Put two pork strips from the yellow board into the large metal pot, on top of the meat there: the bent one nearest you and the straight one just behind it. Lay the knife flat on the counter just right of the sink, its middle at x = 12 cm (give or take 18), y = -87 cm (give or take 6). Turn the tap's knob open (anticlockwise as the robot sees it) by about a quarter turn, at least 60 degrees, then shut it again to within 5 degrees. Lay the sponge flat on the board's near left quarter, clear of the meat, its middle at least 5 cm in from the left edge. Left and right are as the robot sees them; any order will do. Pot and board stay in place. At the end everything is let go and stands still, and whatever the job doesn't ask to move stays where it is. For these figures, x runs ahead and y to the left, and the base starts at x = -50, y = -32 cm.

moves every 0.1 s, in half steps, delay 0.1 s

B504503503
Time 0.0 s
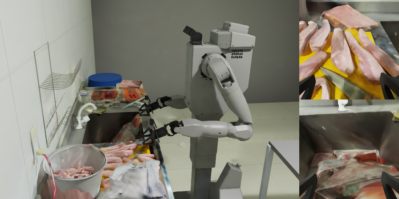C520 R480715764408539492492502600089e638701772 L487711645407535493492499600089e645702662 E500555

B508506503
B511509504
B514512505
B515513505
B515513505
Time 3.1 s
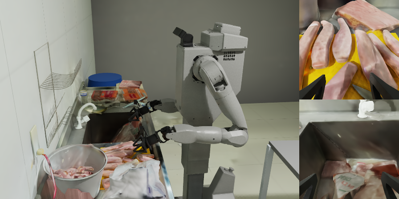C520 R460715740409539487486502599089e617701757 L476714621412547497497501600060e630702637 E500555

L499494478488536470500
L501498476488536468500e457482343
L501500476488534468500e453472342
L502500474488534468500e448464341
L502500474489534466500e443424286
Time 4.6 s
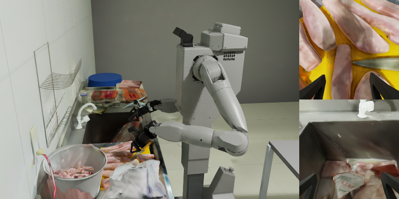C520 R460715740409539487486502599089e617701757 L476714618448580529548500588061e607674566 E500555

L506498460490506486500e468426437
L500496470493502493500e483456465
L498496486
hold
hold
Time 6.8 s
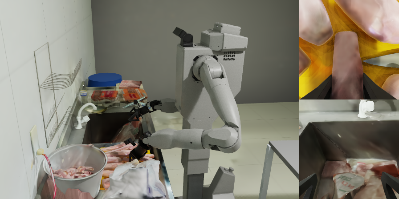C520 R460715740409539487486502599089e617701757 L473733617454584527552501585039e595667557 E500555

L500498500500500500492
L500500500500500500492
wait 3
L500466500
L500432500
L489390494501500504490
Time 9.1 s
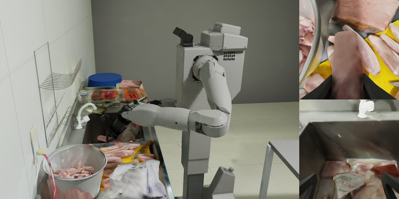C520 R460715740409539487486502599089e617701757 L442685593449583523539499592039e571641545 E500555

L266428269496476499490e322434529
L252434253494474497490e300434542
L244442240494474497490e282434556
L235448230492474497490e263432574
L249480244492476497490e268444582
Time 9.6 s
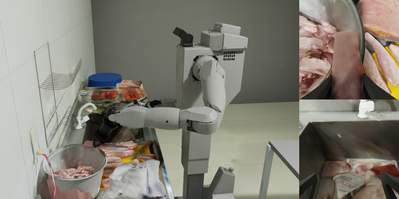C520 R460715740409539487486502599089e617701757 L426685577449584520534498594039e559638547 E500555

L267512261492478497490e275458591
L301536292492480499490e300470589
L338552332492484499490e329482583
L378558374492488499490e363488572
L414558411492492501490e399498558
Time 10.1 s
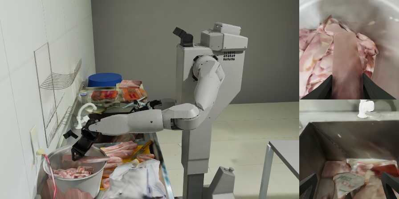C520 R460715740409539487486502599089e617701757 L404693554449585516526497597039e541637554 E500555

L445536446493496503520e436500539
L472508482495498503520
L492494503500500502515
L496494497
L496494497
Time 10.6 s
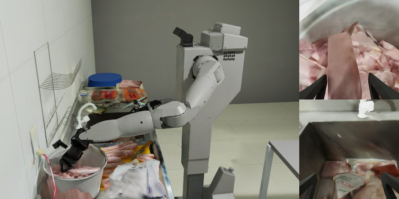C520 R460715740409539487486502599089e617701757 L397699548449585512524500597057e530637560 E500555

L496494497
L496494497
L498496500
hold
hold
hold
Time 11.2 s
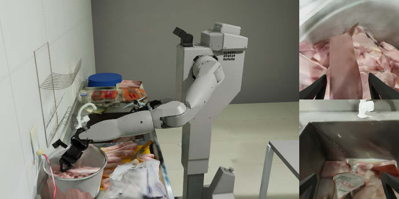C520 R460715740409539487486502599089e617701757 L396698547448585512524501597057e532636559 E500555

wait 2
L504468499
L508436499
L527404508
L544388516500500502500
L578428545500504500514
L600474563500504498514
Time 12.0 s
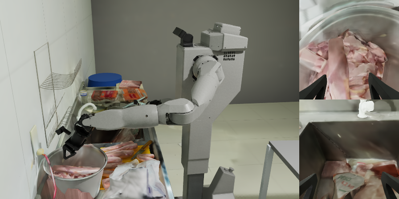C520 R460715740409539487486502599089e617701757 L404677553446583512524502597063e542631552 E500555

L616512581501506496508
L622536580499506494500
L620526581501506494500e592480466
L614514581501504496500e585470470
L607502574498504500500
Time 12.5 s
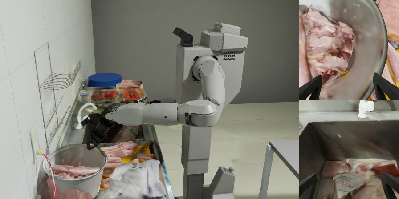C520 R460715740409539487486502599089e617701757 L432681575450585515528500596070e564629543 E500555

L603500573498506502500
L611522574500506498500
L615540575501506496500
L616550569501506496500
L612554566500506498500
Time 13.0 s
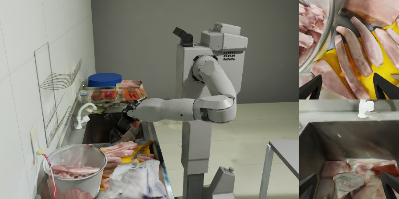C520 R460715740409539487486502599089e617701757 L457684593449584517533501595070e581622539 E500555

L609562560
L609568558501506496500
L607574555501506496500
L604576549500506498500
L602576549500506498500
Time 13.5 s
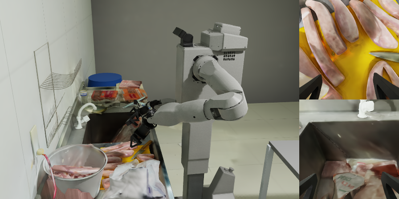C520 R460715740409539487486502599089e617701757 L482701608449584519536501593070e592619538 E500555

L601576546500506498500
L579560539
L562546531
L530522516
L509506507
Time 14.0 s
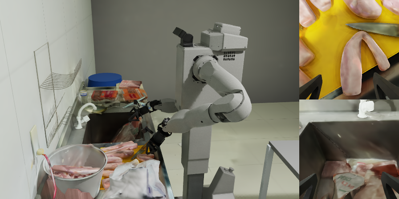C520 R460715740409539487486502599089e617701757 L500715616451585520539500592070e596619538 E500555

hold
hold
L489524507500502500495
L478546511500502500495
L476558515
L487562518
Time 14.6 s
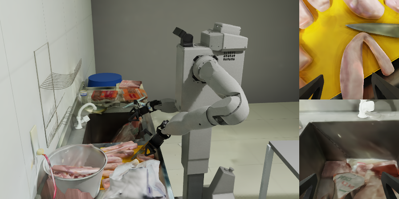C520 R460715740409539486486502599089e617701757 L495720617450584520539501592066e593624539 E500555

L494554511
L497546508
L499540506
L501538504
L504524503500500498492
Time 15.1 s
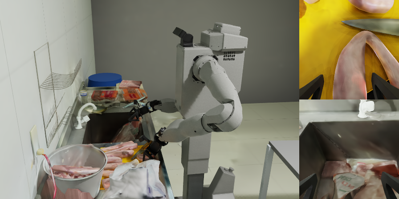C520 R460715740409539486486502599089e617701757 L493731618450584520539501592066e589631540 E500555

L503512505500500498492
L502504502500500498485
L504502501500500498485
L504502503500500498485
L502502500500500500485
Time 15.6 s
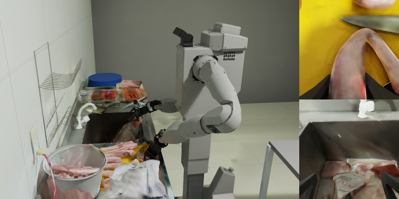C520 R460715740409539486486502599089e617701757 L494732618450584520539501592044e588633541 E500555

L502502500500500500485
L502502500500500500485
L502502500500500500492
L502502500500500500492
L502502500500500500492
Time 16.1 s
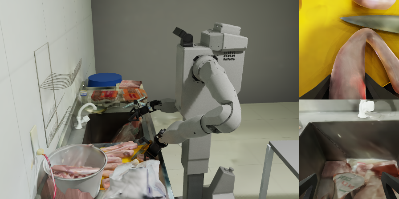C520 R460715740409539486486502599089e617701757 L494732618450584520539501592043e588632541 E500555

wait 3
L502468500
L502436500
L491394495501500504490
L466364485503500510490
L442364468505498511490
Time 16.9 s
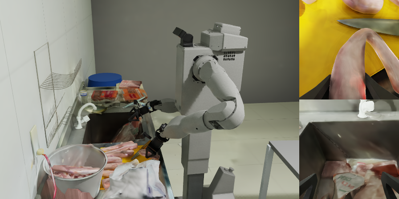C520 R460715740409539487486502599089e617701757 L494717619451584522539499592043e591626539 E500555

L431378456505496509490
L417392442505494509490
L409396441507494509490
L402402434507494509490
L402406434507494509490
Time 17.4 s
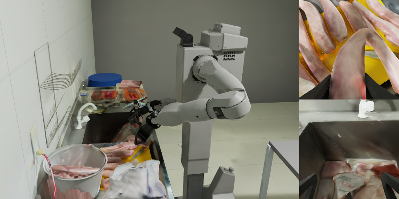C520 R460715740409539487486502599089e617701757 L477693607447581526537494593043e593617538 E500555

L399416427507494507490
L397426425507494507490
L392438422505494505490
L392448422505496505490
L390460418505496505490
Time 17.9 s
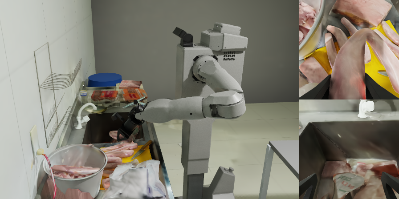C520 R460715740409539487486502599089e617701757 L454679587445579528532489594043e585619538 E500555

L393468414506496503490
L394476410504496501490e427548516
L391478412504496501490e420548521
L393490412506496501490
L401506415505496497490
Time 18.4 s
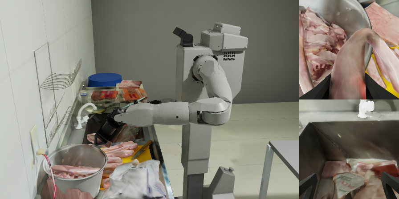C520 R460715740409539487486502599089e617701757 L430677564445579528529486595043e567627542 E500555

L400488421506496501490
L394470422505496505490
L399472427505496505490
L407482432
L421504446504498503490
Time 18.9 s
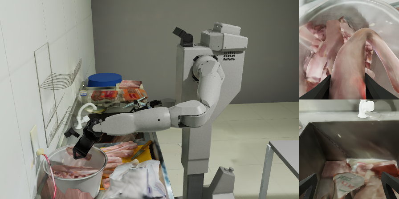C520 R460715740409539487486502599089e617701757 L410680543447580529526482595043e546633550 E500555

L431522458
L456536482
L478544501
L490540511
L498540502
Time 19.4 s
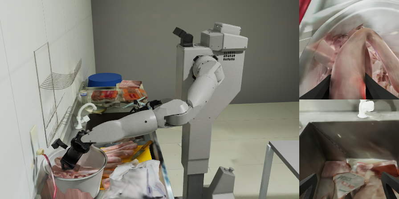C520 R460715740409539487486502599089e617701757 L401692539447579530526482595043e531635559 E500555

L498518498502500502520
L498504500502500500520
L498498502500500500515
L496494501
L498494500
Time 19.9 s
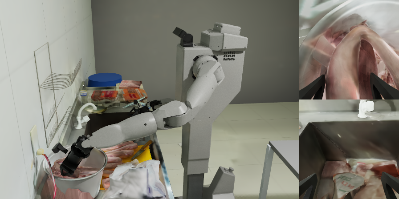C520 R460715740409539487486502599089e617701757 L401694538446579530525481595062e531637560 E500555

L498494502
L498494500
L498496500
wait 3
R481502503516496500475 L502470498
R463502505532494502475 L506440497
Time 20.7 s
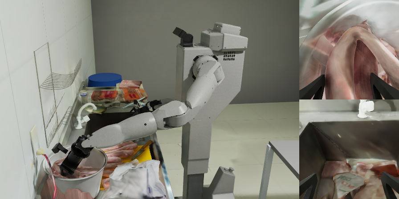C520 R459715741409539488486499599077e614702759 L401694538446579530526482595062e533635558 E500555

R442498508546490504488 L522412499500498502500
R434498509552490503500 L539398497499496506500
R430498512556490504500 L565422497495496507527
R428498512556488506500 L583450496491494507527
R428498512556488504500 L606484505491494505516
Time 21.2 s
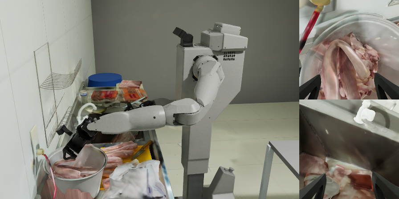C520 R445716741409540498478456587064e598705774 L409671540440576527524485596087e548630549 E500555

R429498516556490504500 L615496514491494505500e638476449
R427494516556490506500 L623490519489492509500e648460454
R427494516556490506500 L630480520486492510500e655442457
R427496518556490504500 L638474521486492512500e661426464
R425494518556488504500e407484542 L648474525486490512500e663410472
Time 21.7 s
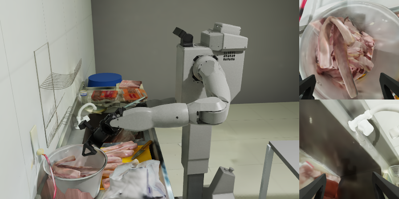C520 R429718743407537508473420553064e575703790 L430669545435574519521493598088e574623540 E500555

R425492518558490506500e413482532 L638478523486490510500e648408482
R427496516556492506500 L628478522488490510500e635410491
R430498508554488504500 L591476515493494509500e598434496
R424490524556490504500e418476521 L554476504495496507500e561456498
R419484529558492506500e426480508 L523492493
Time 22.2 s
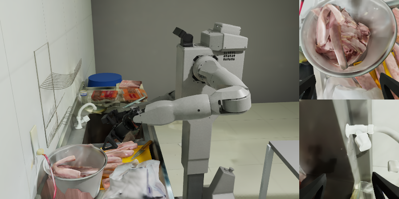C520 R413720745405528515472404503064e554698798 L451664549429570512517500599088e594612537 E500555

R425490514554492506500 L507516495
R433500500550488503500 L506518503
R431494514552490505500e442482496 L500506502
R434488525546494505500e456492485
R446494512538496503500 L498496498
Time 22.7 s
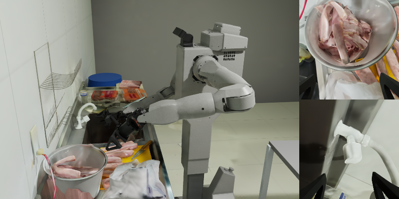C520 R396719748403516518477413457064e539693799 L452666548430571511516501599088e597610538 E500555

R472500496520496501500
R489500492
hold
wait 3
R473502502
R445504506
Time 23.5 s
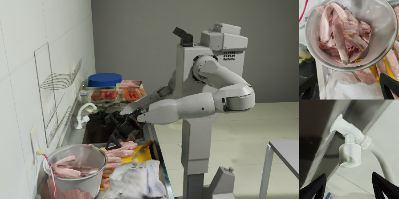C520 R392720747403515517478417448064e533692796 L452666548430570511516501599088e597610538 E500555

R432500508
R434492507e471508451
R447498504e478510454
R460508498
R481510493498498498495
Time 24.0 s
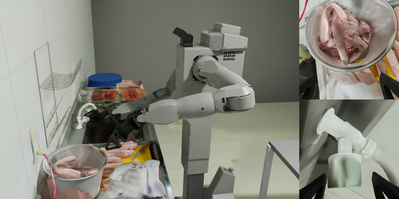C520 R378720750403514517479417449064e527693789 L452666548430570511516501599088e597610538 E500555

R492504497498500500495
R498498500500500500490
R500498498500500500490
R498496500500500502490
R498498502500500500490
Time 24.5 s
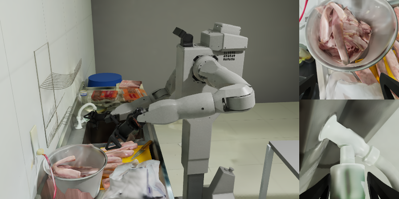C520 R377721750403515517478417450047e526693787 L452666548430570511516501599088e597610538 E500555

R500498498500500500490
R500498498500500500490
R498498502500500500495
R498498502500500500495
R498498500500500500495
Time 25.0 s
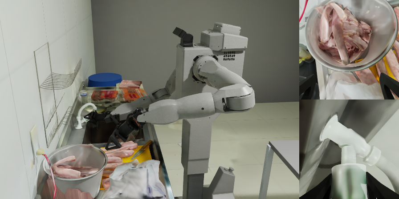C520 R377722750403516517478417450044e526693787 L452666548430570511516501599088e597610538 E500555

R500498500500500502505
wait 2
R500498498513494506500
R498496498525488512500
R498494498536480515500
R498500502542476516500
R500500502548474519500
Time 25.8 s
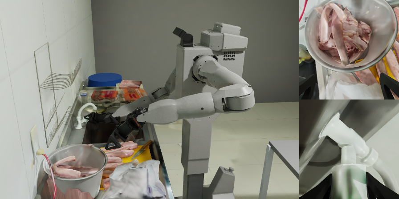C520 R377721750400502509492429430044e525691790 L451666548430570511516501599088e596610538 E500555

R499498504548476519500
R499498506548476519500
R499500506548476519500e493486519
R499500506548476519500e494488515
R501504506546478519500
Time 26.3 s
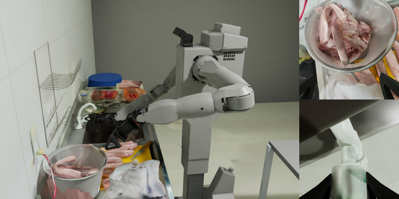C520 R377721749402486483521465408044e523686797 L451666548430570511516501599088e596610537 E500555

R499500508546478519500
R499498506548476519500
R499500508546478519500
R499498508544478518500
R499498508534482515500
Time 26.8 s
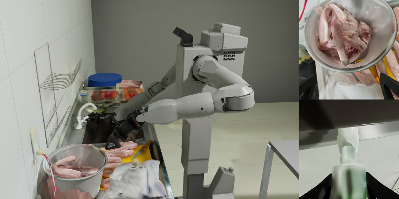C520 R377721748412483457543509410044e518681800 L451666548430570511516501599088e596610537 E500555

R499498508527486512500
R497498508513494506500e480476513
R497496508506498503500e486480512
R497494508
R499496508
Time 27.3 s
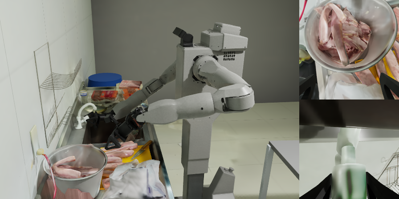C520 R377721748416484448548522415044e515677802 L451666548430570511516501599088e596610537 E500555

R499502506
R499502506
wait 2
R499500504488506496500
R499500504477512491500
R497500506466520485500
R499502506460524482500
